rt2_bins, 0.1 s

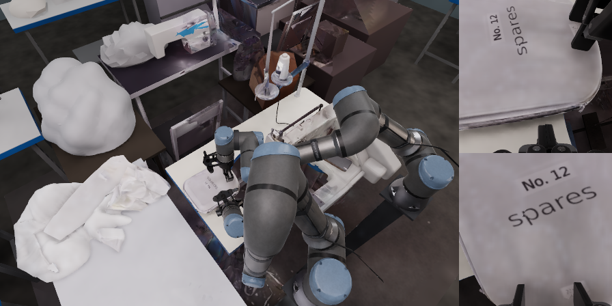R 591 243 98, -3 -1 -100, 94 -34 -2, 45. L 479 320 90, 56 -33 -76, -27 -94 21, 3. Camera 66 626 1201, 46 -35 -81, -62 -79 -1

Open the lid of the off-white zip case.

0 128 128 128 128 128 128 124 129 132 129 133 127 124 249
